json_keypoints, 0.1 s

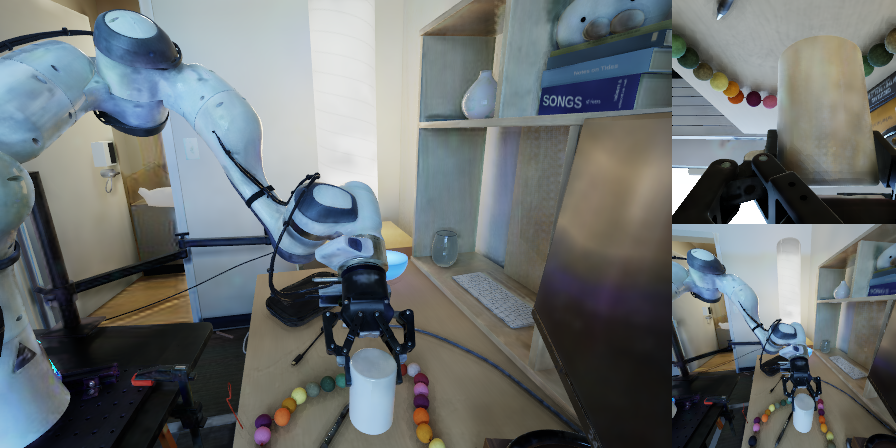R 517 -14 116, -3 -77 -63, 100 -1 -4, 66. Camera 452 -386 456, 5 96 -28, 100 -6 -3
{"arm": {"points": [520.8, 79.0, 191.4, 474.0, -13.4, 117.2, 559.6, -14.4, 113.9]}}

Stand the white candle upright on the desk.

{"arm": {"points": [521.9, 56.6, 183.2, 485.5, -31.1, 106.3, 530.9, -37.9, 106.2]}}
